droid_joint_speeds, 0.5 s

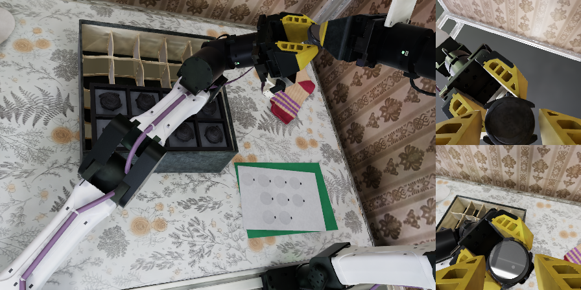R joints 18 80 110 -65 -2 2, 339 -188 423, 76 28 -59, 31 -95 -4, 36. L joints -43 169 156 86 42 117, 352 -178 381, -30 -63 72, 91 -41 2, 40. Camera 2 197 723, 39 -41 -82, -18 -91 38

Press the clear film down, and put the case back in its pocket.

[0.03, 0.01, -0.01, -0.03, 0.03, 0.02, 1.00, 0.00, 0.00, 0.00, 0.00, 0.00, 0.00, 0.73]
